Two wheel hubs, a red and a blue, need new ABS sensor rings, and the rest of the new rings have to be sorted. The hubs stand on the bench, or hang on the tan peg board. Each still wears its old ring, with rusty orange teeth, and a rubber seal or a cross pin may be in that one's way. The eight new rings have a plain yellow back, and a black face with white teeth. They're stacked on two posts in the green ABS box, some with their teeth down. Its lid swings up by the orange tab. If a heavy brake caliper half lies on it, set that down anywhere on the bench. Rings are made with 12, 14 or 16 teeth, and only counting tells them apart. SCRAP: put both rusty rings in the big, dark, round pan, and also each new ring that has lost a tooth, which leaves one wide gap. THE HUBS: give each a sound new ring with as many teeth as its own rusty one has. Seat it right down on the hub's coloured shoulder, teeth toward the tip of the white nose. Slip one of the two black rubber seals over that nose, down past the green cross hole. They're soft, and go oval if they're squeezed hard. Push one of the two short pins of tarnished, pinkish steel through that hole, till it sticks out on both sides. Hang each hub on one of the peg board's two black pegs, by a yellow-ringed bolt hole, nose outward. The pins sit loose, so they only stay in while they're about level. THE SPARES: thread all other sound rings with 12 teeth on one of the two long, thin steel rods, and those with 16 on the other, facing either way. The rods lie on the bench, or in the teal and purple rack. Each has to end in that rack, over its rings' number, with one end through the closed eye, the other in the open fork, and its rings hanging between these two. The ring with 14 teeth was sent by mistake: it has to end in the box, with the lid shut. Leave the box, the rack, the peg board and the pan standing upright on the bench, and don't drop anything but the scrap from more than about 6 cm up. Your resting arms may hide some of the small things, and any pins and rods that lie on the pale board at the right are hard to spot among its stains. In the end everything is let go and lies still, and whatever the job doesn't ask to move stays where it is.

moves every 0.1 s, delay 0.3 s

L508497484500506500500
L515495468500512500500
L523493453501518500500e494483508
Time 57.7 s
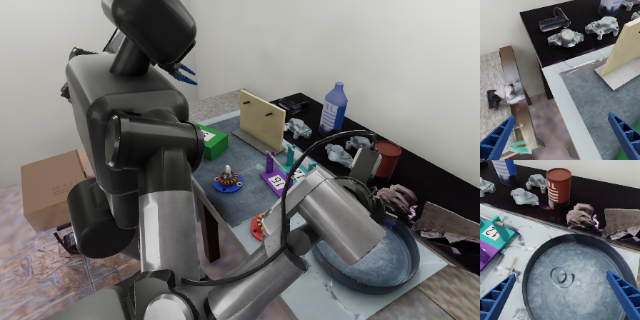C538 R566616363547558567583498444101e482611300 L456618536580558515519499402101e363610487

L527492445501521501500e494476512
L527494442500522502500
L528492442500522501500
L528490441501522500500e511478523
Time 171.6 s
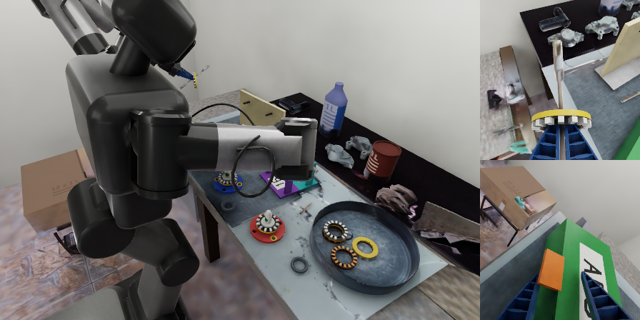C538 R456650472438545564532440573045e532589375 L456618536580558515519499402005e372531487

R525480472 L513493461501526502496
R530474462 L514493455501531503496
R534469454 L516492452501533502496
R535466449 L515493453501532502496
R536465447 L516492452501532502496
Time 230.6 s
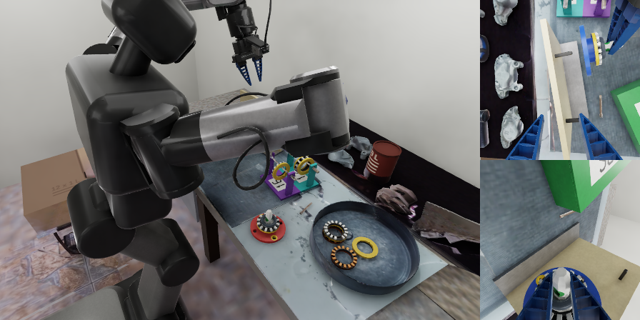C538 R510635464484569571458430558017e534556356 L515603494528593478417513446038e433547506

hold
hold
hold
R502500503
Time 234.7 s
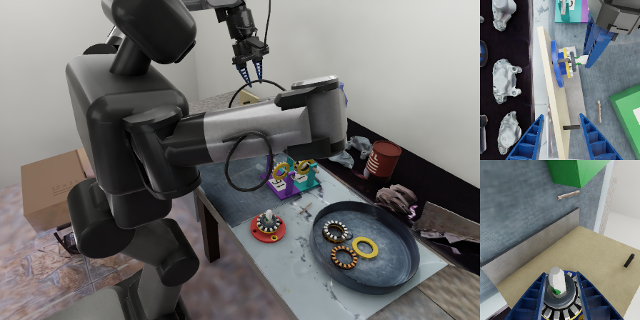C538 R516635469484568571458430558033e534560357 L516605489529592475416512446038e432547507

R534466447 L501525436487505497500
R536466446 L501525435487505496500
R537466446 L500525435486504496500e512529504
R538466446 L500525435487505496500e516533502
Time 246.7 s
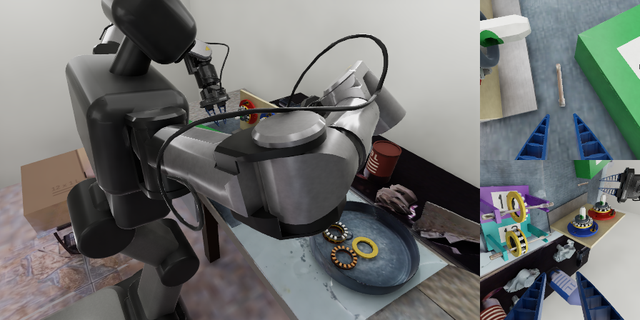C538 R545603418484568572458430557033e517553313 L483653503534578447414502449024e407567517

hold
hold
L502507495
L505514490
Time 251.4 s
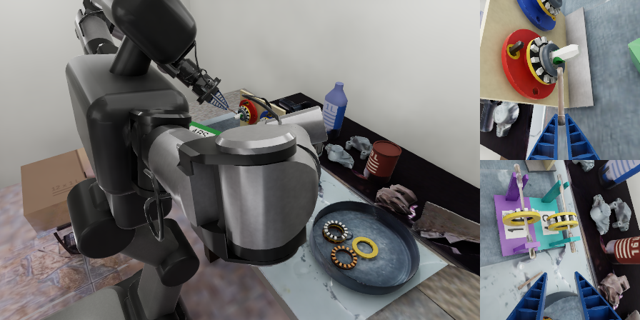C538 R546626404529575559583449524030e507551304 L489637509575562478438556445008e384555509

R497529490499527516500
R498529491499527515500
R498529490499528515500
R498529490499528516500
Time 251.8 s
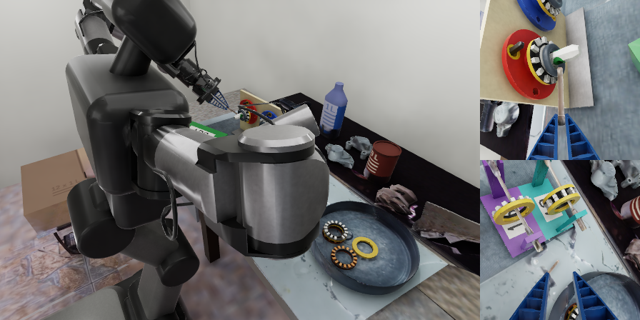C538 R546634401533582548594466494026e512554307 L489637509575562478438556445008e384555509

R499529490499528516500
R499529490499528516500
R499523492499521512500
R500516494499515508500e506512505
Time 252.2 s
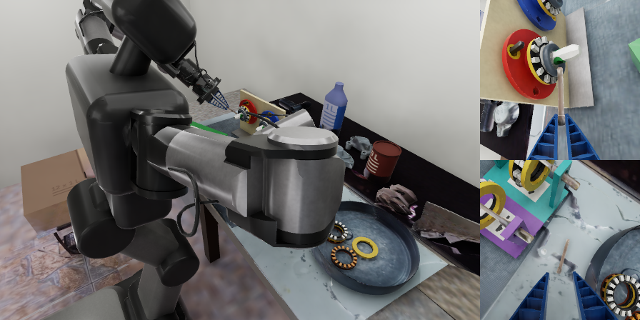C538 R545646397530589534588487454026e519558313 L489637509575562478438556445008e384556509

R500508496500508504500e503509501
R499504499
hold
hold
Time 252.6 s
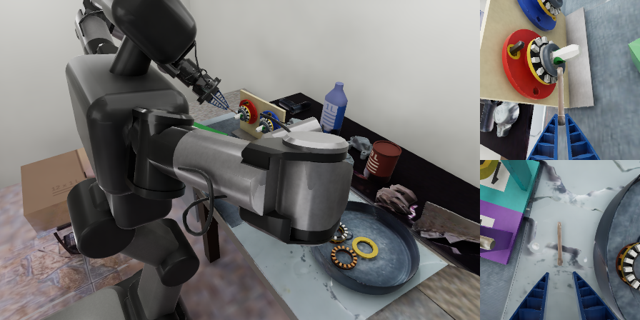C538 R545654394524594525573499432026e523562317 L489637509575562478438556445008e384556509

hold
L502500498
L505500497
L505500496
L503500496
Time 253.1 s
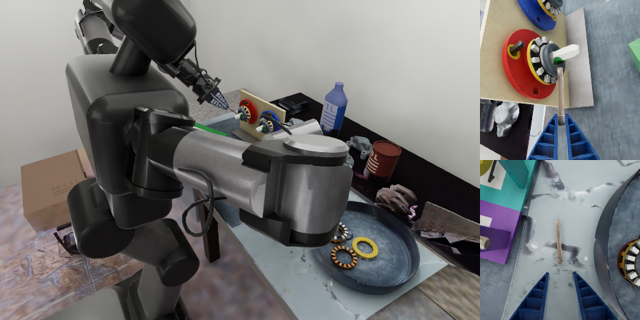C538 R545655393524594525572500431026e523563317 L490637509575562478438556445008e384556510

L502500496
L503501495
L503501495
L502501496
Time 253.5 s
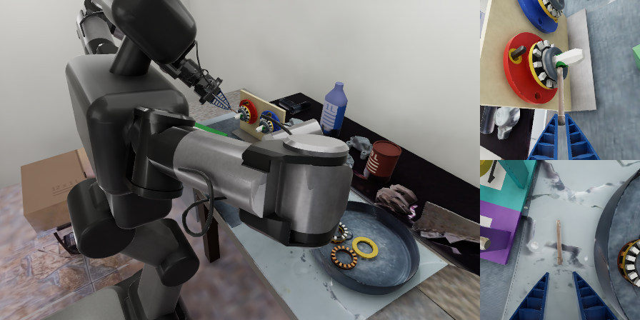C538 R545655393524594525572500431026e523563317 L491636508575562478438556445008e385556510

L500501498
hold
hold
hold
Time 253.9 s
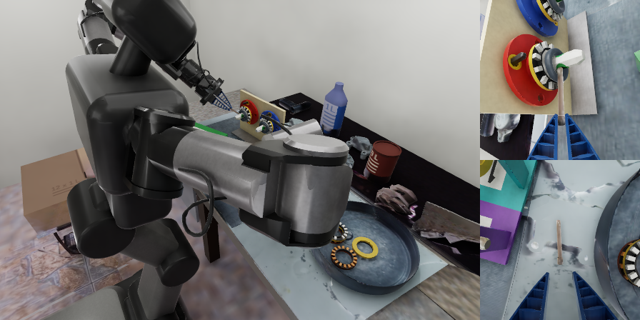C538 R545655393524594525572500431026e523563317 L492636507575562478438556446008e385556510

L497502500
L495503502
L496502502
L498501500
L500500499
L502500498
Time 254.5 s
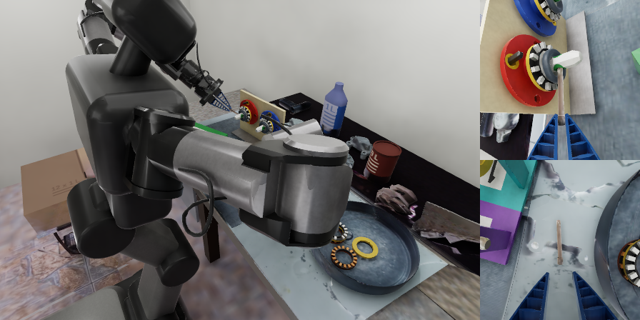C538 R545655393524594525572500431026e523563317 L492637507575562478438556446008e385556510

L503499497
L503499495
L502500496
L502500497
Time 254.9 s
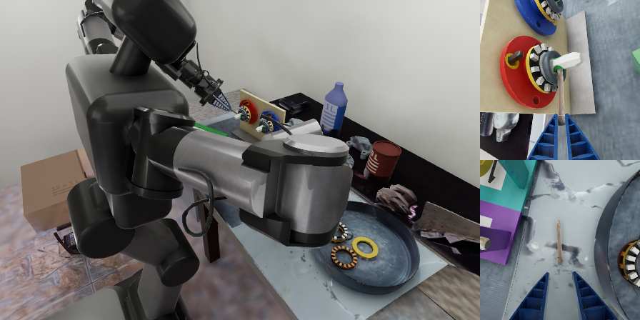C538 R545655393524594525572500431026e523563317 L492637507575562478438556445008e385556510

hold
hold
hold
hold
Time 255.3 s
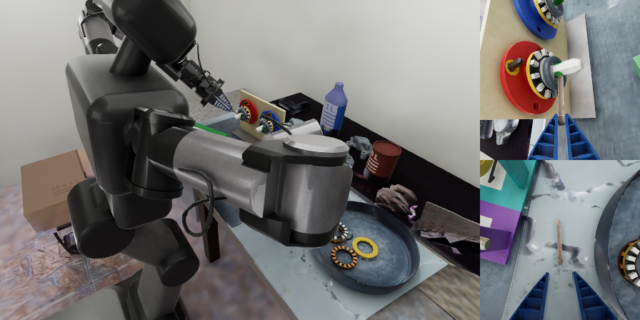C538 R545655393524594525572500431026e523563317 L493637505575562478438556445008e386557511

L503501496
L506500493
L510499488
L512499486
L510499488
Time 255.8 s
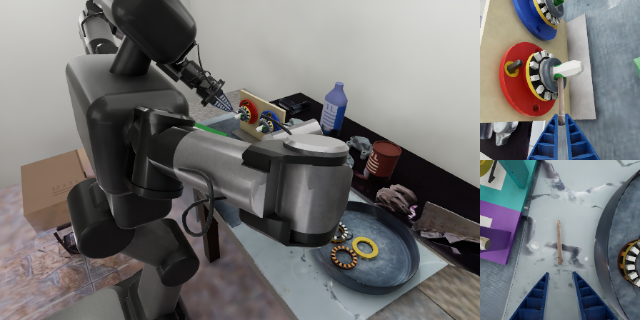C538 R545655393524594525572500431026e523563317 L494637504575562478438556445008e386557511

L507499492
L503500496
hold
hold
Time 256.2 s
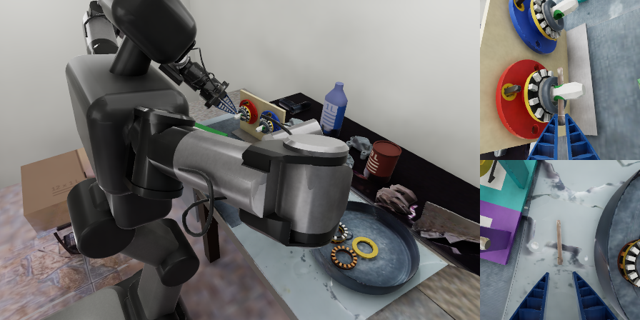C538 R545655393524594525572500431026e523563317 L498637500575562478438556445008e389557512

hold
hold
L500500501500500500514
L500500501500500500509
L500500500500500500505
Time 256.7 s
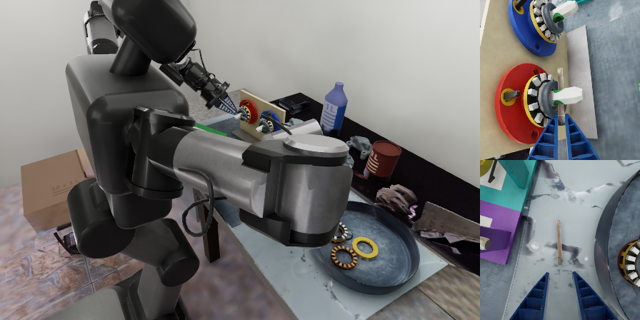C538 R545655393524594525572500431026e523563317 L498637499575562478438556445008e390557512

hold
hold
hold
hold
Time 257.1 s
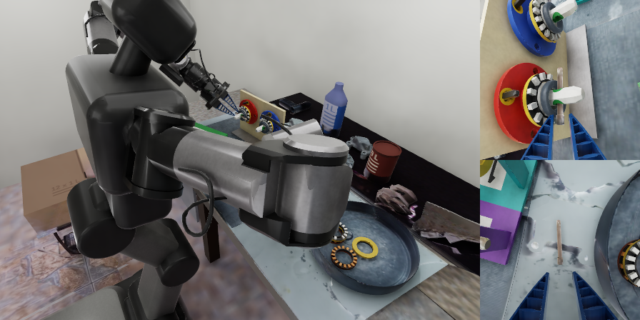C538 R545655393524594525572500431026e523563317 L498637499575562478438556446016e390557512

R502508502
R504517505
R503522504499499501500
R503523504
R503516503
R500509501
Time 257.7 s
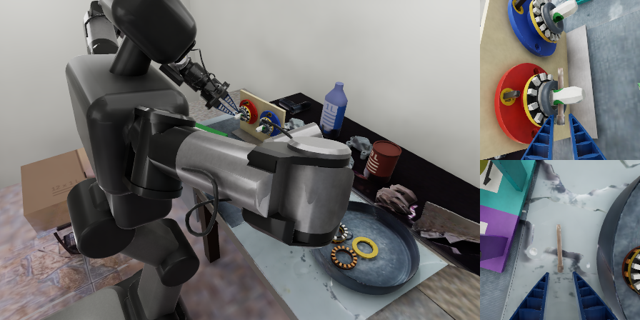C538 R546658395524594525572500431026e525565319 L498637499575562478438556446016e390557512

R500503500500500500484
R499502499500500500484e499505498
R500501499500500500492e499504498
hold
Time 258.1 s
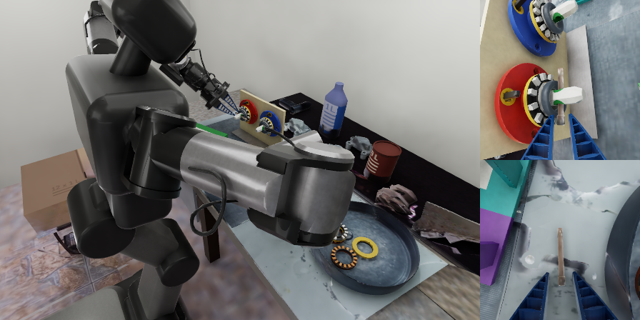C538 R547664396524594525573500432022e526568321 L498637499575562478438556446016e390557512

hold
hold
R499501499499500500489
R499500499499500500489
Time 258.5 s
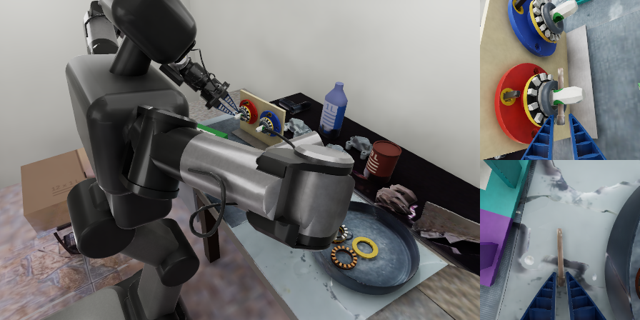C538 R547664396524594525573500431010e526569321 L498637499575562478438556446016e390557512

R499500499500500500493
R499500499500500500494
R500500499500500500494
R500500500
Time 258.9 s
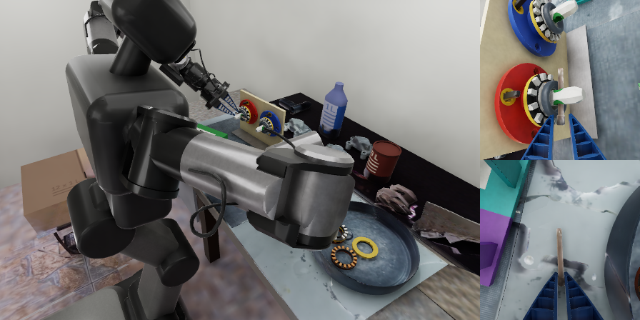C538 R547664396524594525573500432007e526569321 L498637499575562478438556446016e390557512

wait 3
R501481500
R501463501500498499494
R514444513502486492494
R522436521502475487494
R524438528503472485494
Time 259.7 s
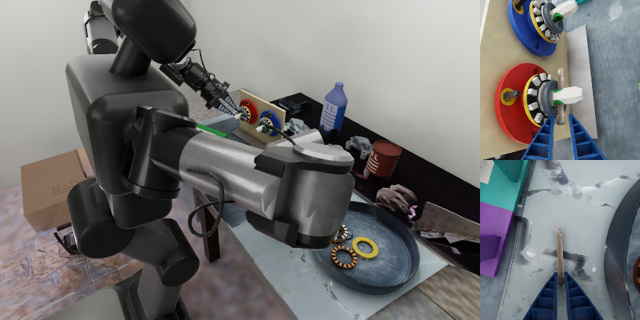C538 R546660395522594524573500432007e526567320 L498637499575562478438556446016e390557512

R522443532503471484494
R512458541503471483494
R505469549503471483494
R492485557503470483494
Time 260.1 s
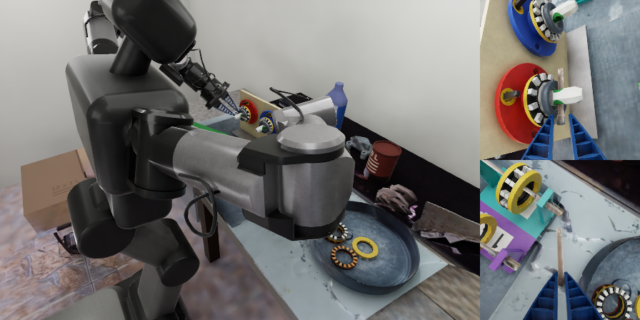C538 R553638403527590534592487462007e523560318 L498637499575562478438556446016e390557512

R487494562503471482494
R476506561502471482494
R471510559502471481494
R464517556501471481494
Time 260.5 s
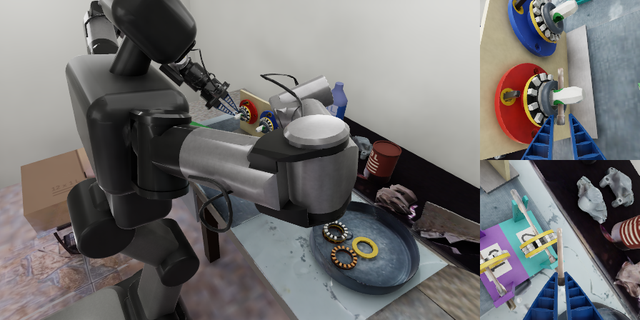C538 R554628423531581550593463502007e527561325 L498637499575562478438556446016e390557512

R460521554502472480494e512536538
R466518540501479485494e507532530
R475515527500485491494
R487505518501492495494
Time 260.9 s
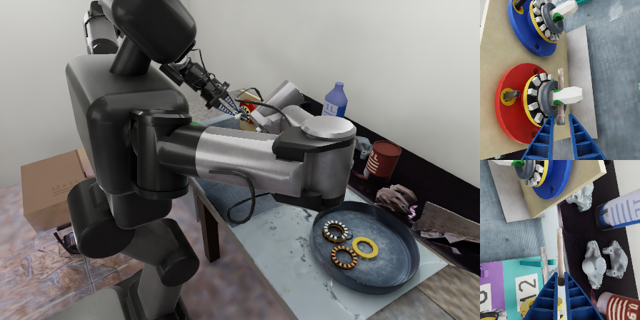C538 R543632448530570564570438535007e534570339 L498637499575562478438556446016e390557512

R491502510
R496499505
R499498503
R501498502
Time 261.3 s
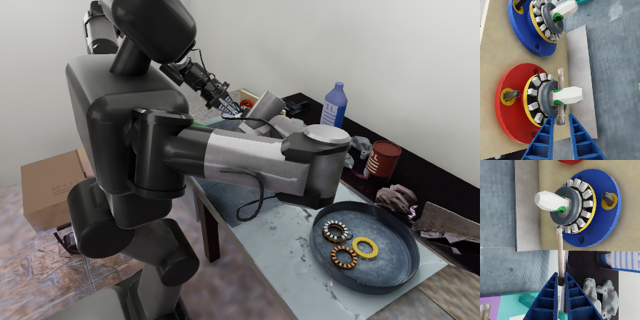C538 R534637458526566570554430546007e535578348 L498637499575562478438556446016e390557512

R501498502
R500498502
R500498502
R500498501
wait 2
R498500502
R497500504
R496500506
R496500506
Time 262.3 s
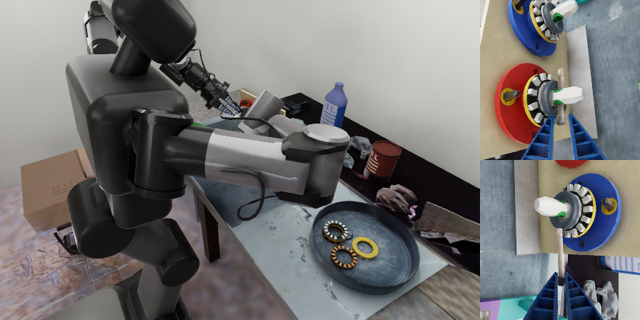C538 R533637459526566570554430546007e536579349 L498637499575562478438556446016e390557512

R496500504
R498500503
R498500504
R497500504
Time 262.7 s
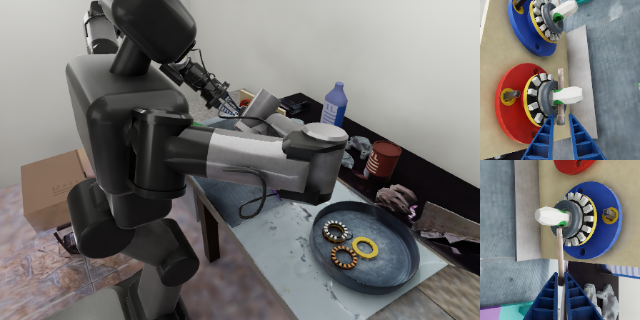C538 R531637461526566570554430546007e536579352 L498637499575562478438556446016e390557512

R497500503
R498500502
hold
hold
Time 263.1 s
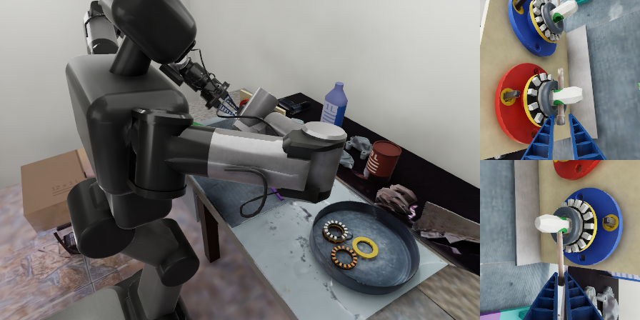C538 R530637462526566570554430546007e536580353 L498637499575562478438556446016e390557512

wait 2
R497500504
R494500508
R490500512
R488500513
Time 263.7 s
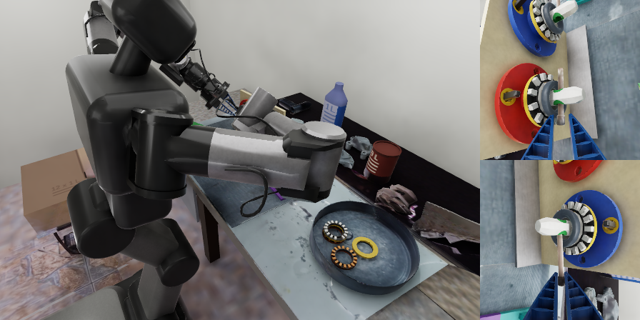C538 R530637463526566570554430546007e536580355 L498637499575562478438556446016e390557512

R490500511
R493500508
R497501503
hold
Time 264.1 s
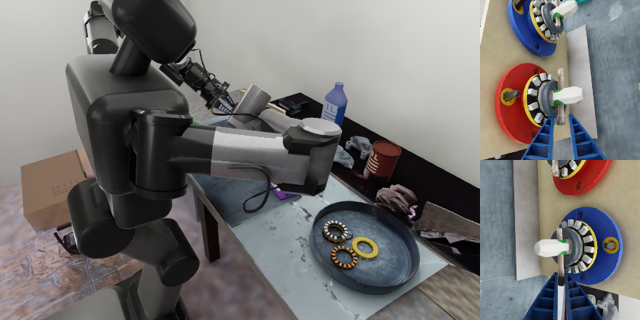C538 R526637467526566570554430546007e536582360 L498637499575562478438556446016e390557512

hold
hold
R500500500500500500514
R500500500500500500509
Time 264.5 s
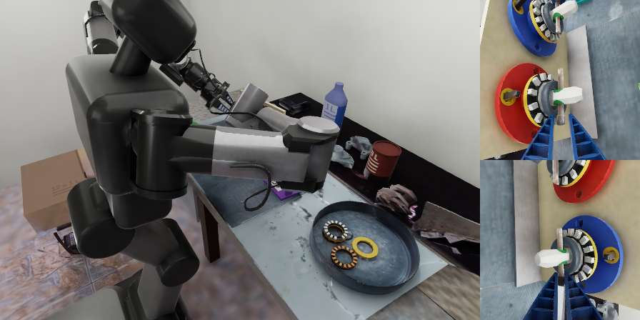C538 R525637469526566570554429546007e535582362 L498637499575562478438556446016e390557512

R500500500500500500505
hold
hold
hold
R499493490 L484492506495495502510
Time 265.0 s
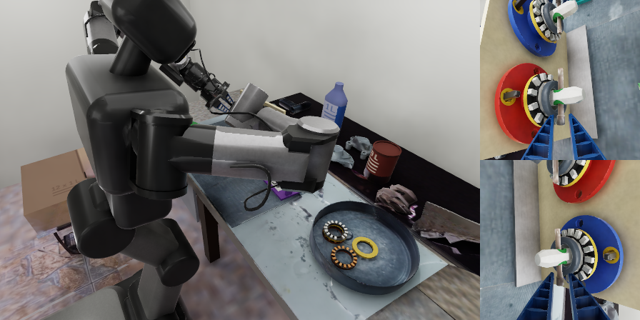C538 R525637469526566570554429546016e535582362 L498637499575562478438556446016e389557512

R499486479 L468484513490490504510
R500479470503504510511 L453477521485485506521
R501475466505507519511 L445472523482482507517
R503474464507509524522 L442470525482481507525
R503474464509510527517 L441471524482481506517
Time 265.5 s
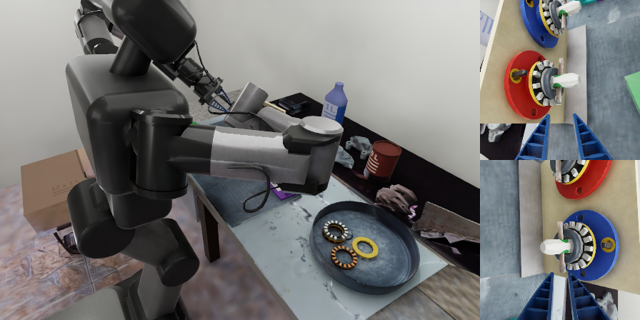C538 R524633463524567570557431545018e535579356 L489632502575563479441547434028e381553507

R504475463509511529524 L441471525482481507524
R505475463508511529517 L441471526482481507517e484479467
R506480471506509522516 L460480518489488504512e493483479
R507486478505507515509 L478491511495493503505
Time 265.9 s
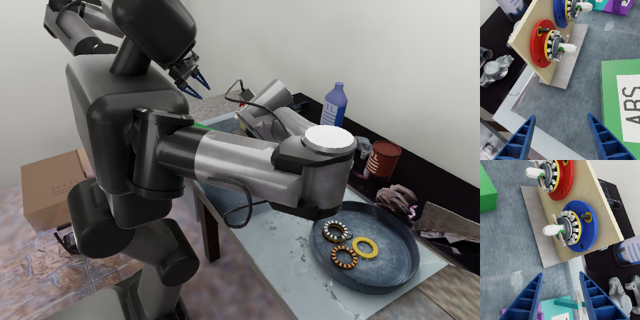C538 R523623449508565576584454531044e532570333 L465620511573565480459520411060e366545493

R504488481505506514512 L486494505495496502506
R505488481504506514509 L486493506496496502500
R504489482504506513512 L492496504498497501500
R504489483504506513508 L498498502
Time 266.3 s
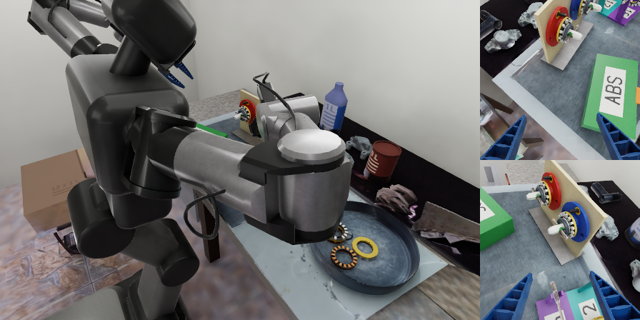C538 R523616438496559581597481518066e522561317 L451613517572566481472503404077e362540485

R504495490501504508500
R505499497
hold
hold
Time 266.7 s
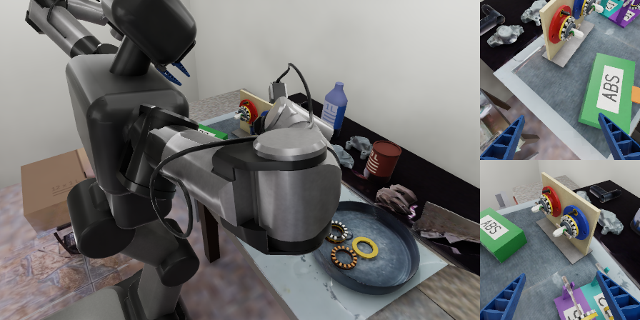C538 R523611431491553584599499511079e515556310 L448612518572567482475500403080e362539484

hold
hold
hold
hold
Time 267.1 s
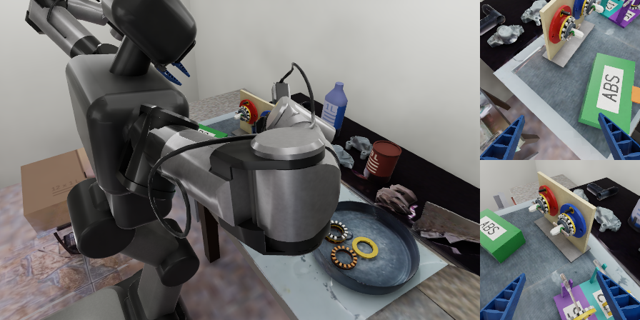C538 R524611430492553584600500509079e515556309 L448612519572567482475500403080e362539484

hold
hold
hold
hold
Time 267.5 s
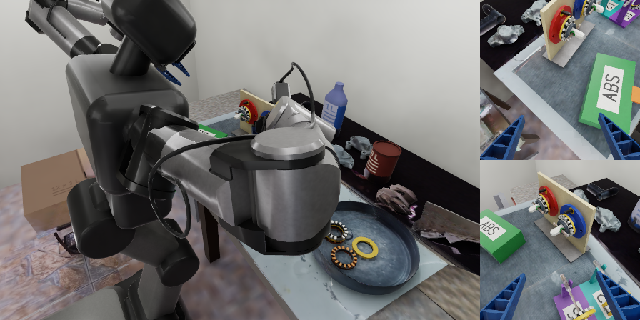C538 R524611430492553584600500510079e515556309 L448611519572567482476500403080e362539484

hold
hold
hold
hold
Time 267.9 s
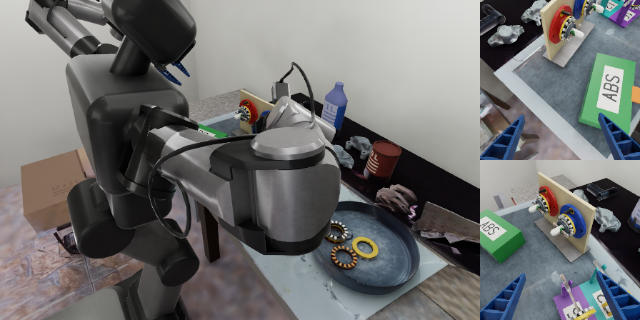C538 R524611431492553584600500510079e515556309 L448611519572567482476500403080e362539484

done
